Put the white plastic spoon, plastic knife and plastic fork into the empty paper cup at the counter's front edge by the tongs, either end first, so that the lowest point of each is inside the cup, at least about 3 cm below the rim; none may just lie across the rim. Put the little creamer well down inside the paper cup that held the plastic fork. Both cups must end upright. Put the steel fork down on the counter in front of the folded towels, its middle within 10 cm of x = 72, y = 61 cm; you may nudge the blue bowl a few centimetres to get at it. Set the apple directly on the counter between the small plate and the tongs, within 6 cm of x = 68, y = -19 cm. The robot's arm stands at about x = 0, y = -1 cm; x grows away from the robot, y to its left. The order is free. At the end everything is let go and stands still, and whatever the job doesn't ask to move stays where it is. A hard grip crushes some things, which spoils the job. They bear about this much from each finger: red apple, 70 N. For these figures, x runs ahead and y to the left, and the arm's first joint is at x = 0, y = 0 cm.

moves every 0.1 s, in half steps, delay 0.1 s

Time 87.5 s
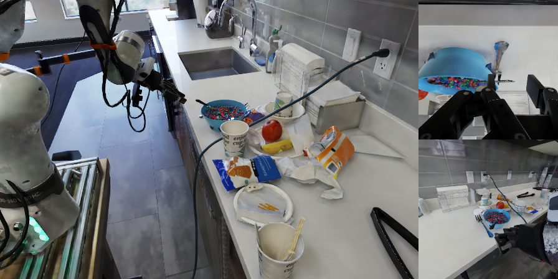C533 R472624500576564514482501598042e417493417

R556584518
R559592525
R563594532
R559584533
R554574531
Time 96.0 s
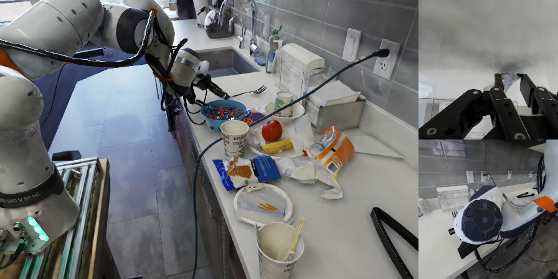C533 R516641541574564520472502596027e437540433

R503518520503494501514
R506514517503496501514
R507508512503498501506
R505504509
R501500504
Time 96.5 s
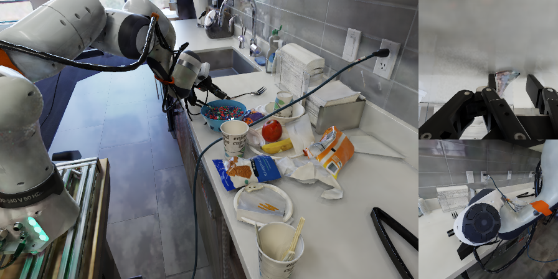C533 R517644544573564523470500595041e438543434

hold
hold
R497500497
R497500497
R497500497
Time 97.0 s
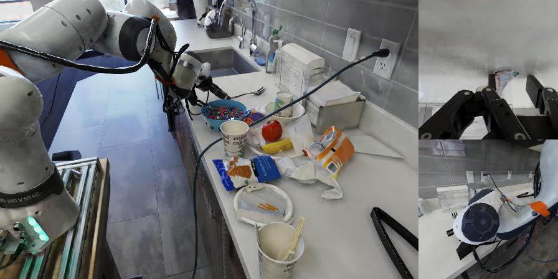C533 R517644544573564523470500595041e438543434

R497478497
R497456497
R495414491500500500540
R493380481499500498540
R485360465497500499540
R477356451496502500535
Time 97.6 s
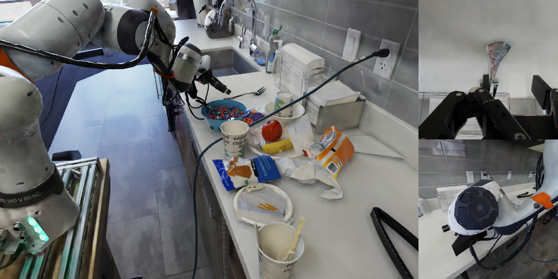C533 R517631547573563525469498595063e438536432

R473380444494502502525
R472406442492502501517
R477448445492502501507
R482476451492504501500
R486494458494504500500
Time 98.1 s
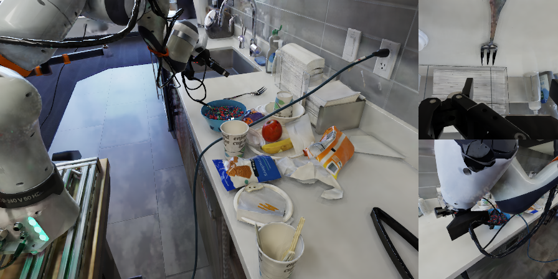C533 R515614544573564526468498595088e436521428

R489498466494504500500
R493496471496504500500
R494492472496504500500
R497490475
R496492482
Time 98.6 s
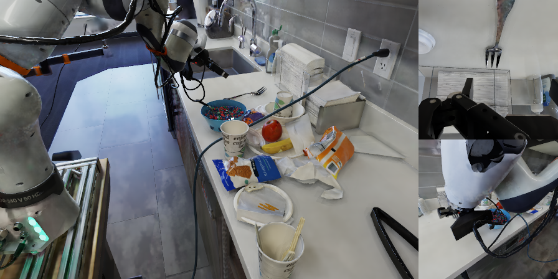C533 R514614540573564524469500595088e436518427

R496496489
R498502494
R500504500
R501504502
R501502504
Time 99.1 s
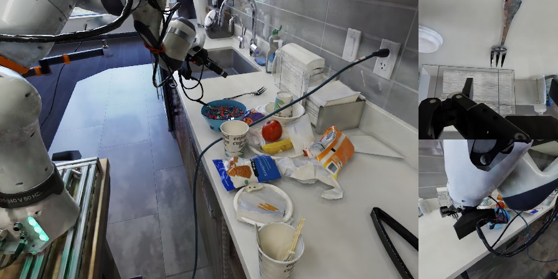C533 R513613539573565523469501595088e435516426

R502502506
R504502505
R504502505
R504502505
R502502506
R502502506
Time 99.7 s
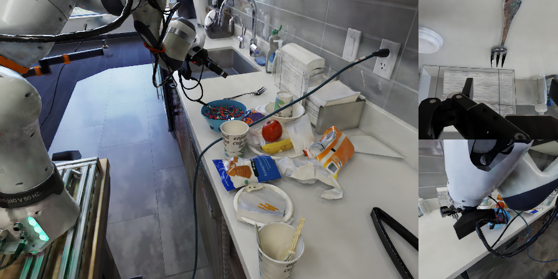C533 R513613539573565523470501595088e435516426

R502502506
R502502506
R502502506
R502502506
R502502506
R501502504
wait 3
R501498502e500500500
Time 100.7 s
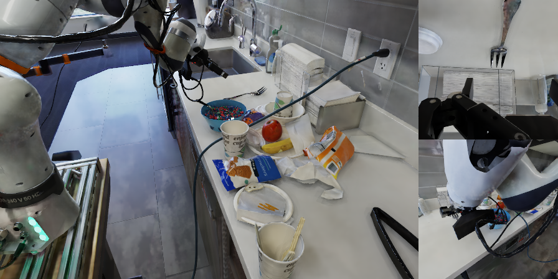C533 R514613539573565523470500595088e436517426

R506496498497500499500e500500500
R512496493493500498500e502500499
R520494486488498496500e504500499
R530494478482498496500e506500498
R539494468477496496500e507502495
R547492461471496496500e509502495
R554492456466496496500e511502494
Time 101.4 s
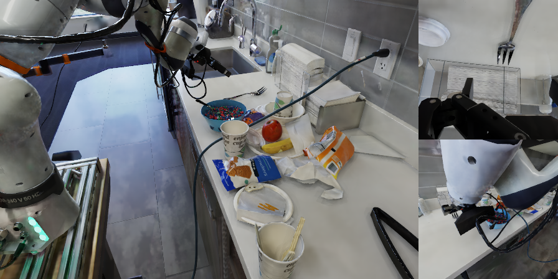C533 R519612536575564518470509595088e436517426

R556490451463494497500e512504493
R557490447459494498500e512504493
R559490442457492499500e512504493
R560492437454492502500e514506493
R560492431451492506500e514506493
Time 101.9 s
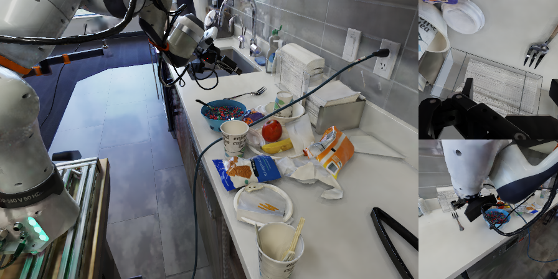C533 R530610525576565502468534588088e439517425

R558492427448490509500e514508493
R555492424447490511500e516508492
R554494422446488516500e516508492
R549494420446486520500e516508492
R544496417447484524500e516508492
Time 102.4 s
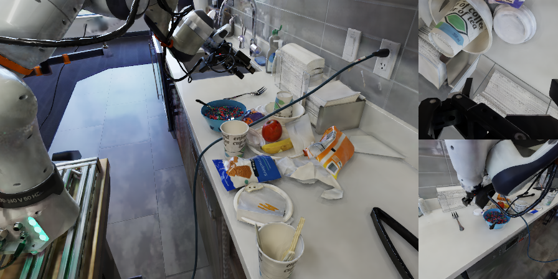C533 R540608512572568486461555574088e441518423

R539496417448484526500e516508492
R535496416447482530500e516508492
R529498417449482534500e518510491
R523498419452480537500e518510491
R517500421455478540500e517508489
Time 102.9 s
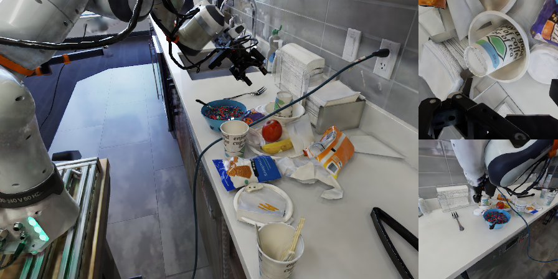C533 R546608496561573470444567549088e444519421

R512500423459476543500e517508489
R507500427461476544500e515508490
R504500430464476546500e515510490
R499498434468476546500e514510493
R497500439471474547500e514510493
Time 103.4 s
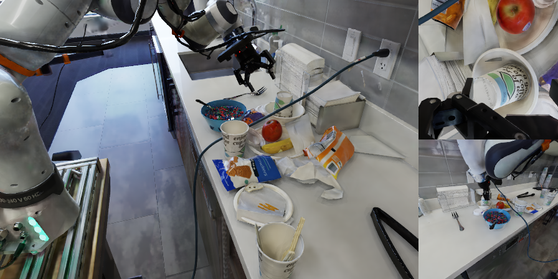C533 R547608482545579458422558525088e447519419

R494498445474474546500e514510491
R494498449478474544500e514510491
R491498454483476545500e514508491
R488498457486476544500e512508491
R489496464488478541500e512508491
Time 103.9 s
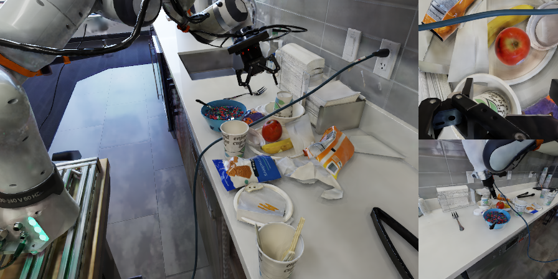C533 R544609472528583452406534504088e450520417

R489496466490480536500e511506494
R489496472493482533500e509506495
R492496478495484527500e509506495
R494494479496486525500e507506495
R496494482497488520500e505504496
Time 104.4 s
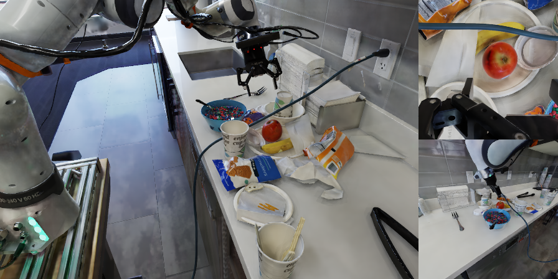C533 R542608468519585451402518493088e451521416

R498494488499492515500e504504499
R501496491499496509500e504504499
R502496493498498507500
R502496493
R502496495
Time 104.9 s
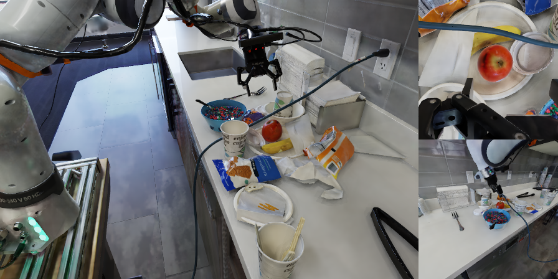C533 R542608466516585451401513491088e451521416

R503496497
R503496497
hold
hold
hold
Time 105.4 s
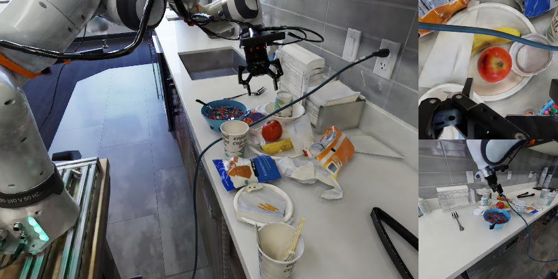C533 R542608466515586451401512490088e452522416

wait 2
R507522497
R514542493
R522568485
R531586480
R529568487
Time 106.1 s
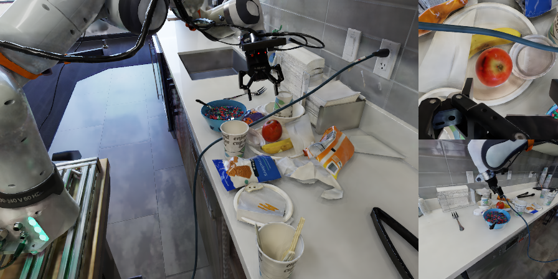C533 R543615463513585449401510491088e453525416

R529562485505498496500
R527556486504498494500
R525558480504496494500
R522564473502496495500
R518564468502496495500
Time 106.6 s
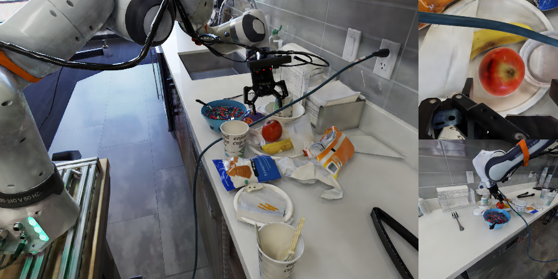C533 R547627459513586450401510491088e456530415

R515562467502496495500
R513550472500496496500
R511538477500498494500
R510526486500496494500
R507520491502496493500
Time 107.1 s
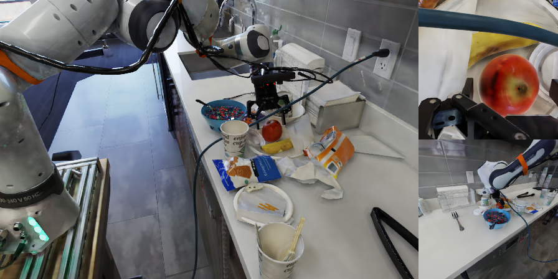C533 R549636454512586450401509492088e458533413

R507512495502496493500
R505506496502496493500
R505504496499498492500
R503502497499498492500
R503502497499498492500
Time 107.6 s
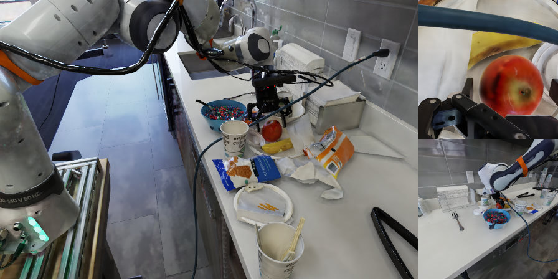C533 R549637453512586451401509491088e458533413

R503502497500498494500
R499502498500498494460
R497500497500500496460
R495496498499500498460
R495494498500500500460
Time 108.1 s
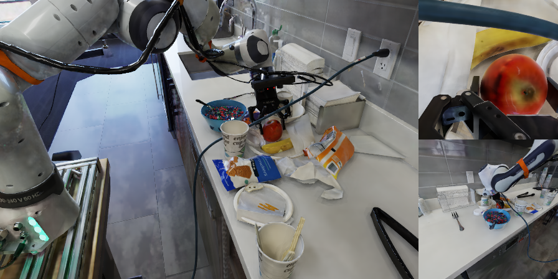C533 R550638453516586451401512490069e458533413

R497494497500500500460
R497496499500500500460
R500496500500500500460
hold
hold
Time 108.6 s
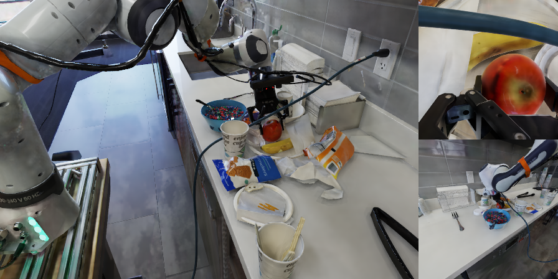C533 R549638453516585451401512490069e458531413

hold
hold
R498482511
R494464524
R488428543
R482398556
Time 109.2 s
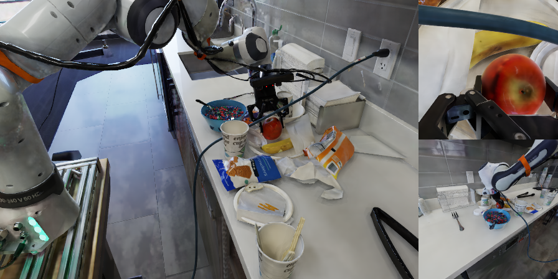C533 R549635455516586452401513490069e457529413

R472372557
R466360558
R456356538
R449358519498500505490
R445364501498500507490
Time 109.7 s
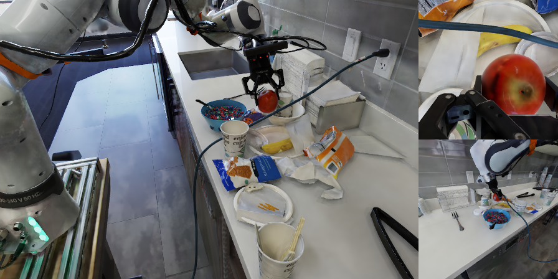C533 R545609465519585451402516490069e452520414

R440372488499500509490
R443398485498500511490
R447420484498500511490
R459458488498498511490
R469486492497498510490
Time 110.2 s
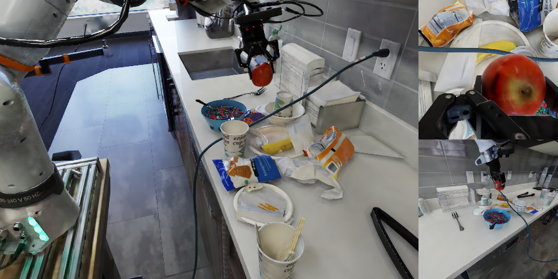C533 R539588464519585452402517491069e447509411

R476502494497498510490
R480506497497498510490
R483504500499498509490
R485500501499498509490
R487498500501498508490
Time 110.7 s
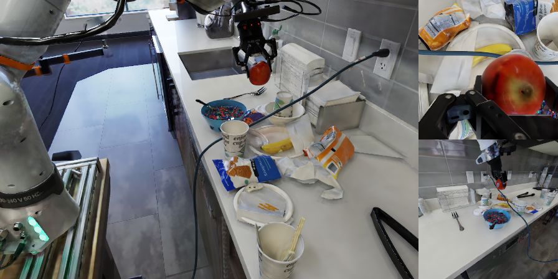C533 R537589463517585451402514490069e446507411

R492496501
R498496501
hold
hold
hold
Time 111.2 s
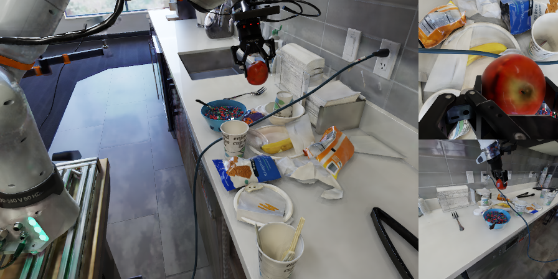C533 R536589463515586451401512490069e446507410

hold
R523510476499504498490e511506494
R576538405499508498490e531506469
R638576299499516496490e558508431
R624576319501514497490e555506435
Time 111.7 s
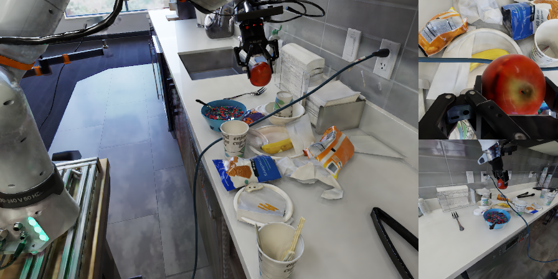C533 R542590453514585449401512493069e449507407

R650608233502518499490e570508401
R599582314501510497490e548506429
R602602236500512496490e553504401
R566576317500506496490e534500430
R559596236501510497490e538498401
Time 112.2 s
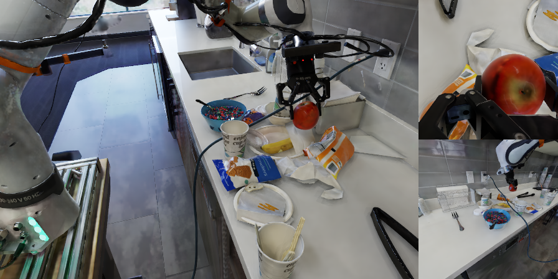C533 R566608401506585448401511507069e459508390

R538572315503506497490e524498427
R525586258503510497490e524498405
R505588250503510497490e520498401
R494578284503506497490e514498412
R491556369e507498440
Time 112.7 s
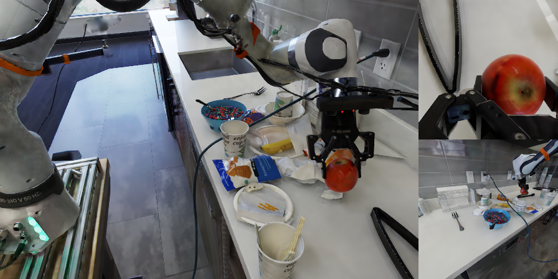C533 R569621353500585448402511518069e464508376

R495532453
R500516513501494497490
R504508533500492496490
R504508528500492496490
R503506514
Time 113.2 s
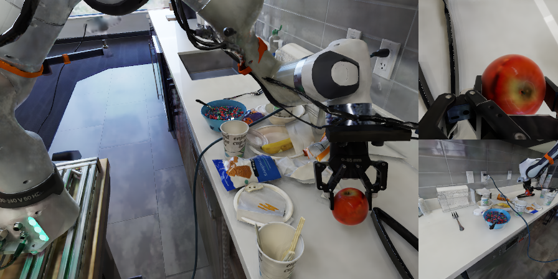C533 R569623351501586449402511516069e464508371

R499504498
R498502490
R498500490
R500498494
hold
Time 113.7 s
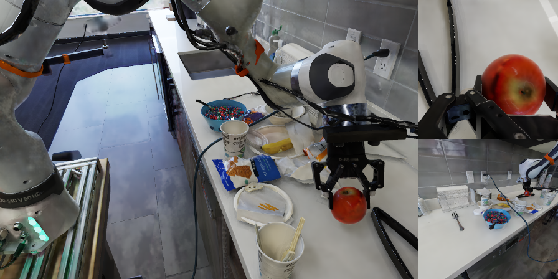C533 R569624351503586449402512515069e464508371

hold
hold
hold
hold
hold
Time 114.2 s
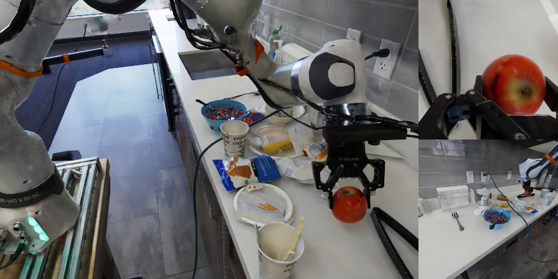C533 R569624351503586449402512515069e465508371

hold
R501528497e511518502
R501582497e527548505
R502608499e534564504
R506596498e532560505
R509564495
R515528494
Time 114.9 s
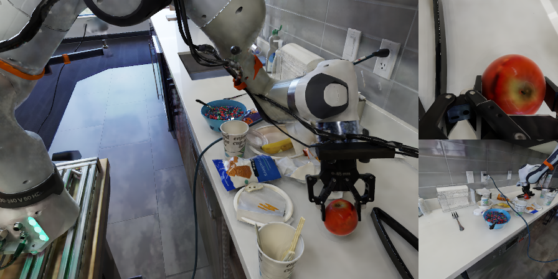C533 R566637352502586450402511516068e467512371

R521506494
R524498495
R522500496
R516504496
R510508498
